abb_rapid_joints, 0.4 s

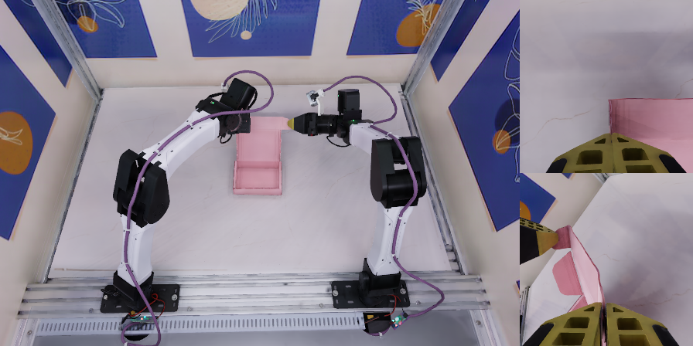R joints 5 119 79 2 -63 11, 481 -115 136, 28 92 -28, 60 -40 -70, 4. L joints -33 119 107 -45 -18 -25, 474 57 155, 61 -1 -80, -3 -100 -1, 0. Camera -179 -11 955, 51 -1 -86, -2 -100 0
T_ROB_R: MoveAbsJ [4.8,119.4,78.9,1.5,-62.8,11.5], vmax, fine, tool0;
T_ROB_R: g_MoveTo 3.6;
T_ROB_L: MoveAbsJ [-33.2,119.4,107.3,-44.5,-18.2,-24.9], vmax, fine, tool0;
T_ROB_L: g_MoveTo 0.2;

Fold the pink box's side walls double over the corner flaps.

T_ROB_R: MoveAbsJ [4.9,118.8,78.3,1.9,-62.7,11.7], vmax, fine, tool0;
T_ROB_R: g_MoveTo 3.0;
T_ROB_L: g_MoveTo 0.0;
